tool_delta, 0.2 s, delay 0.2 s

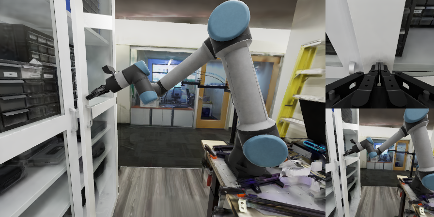R -340 90 634, -86 50 -4, -4 0 100, 1. Camera 166, 1 20 98, 100 -5 0

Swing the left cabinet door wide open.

R503499504500500500499
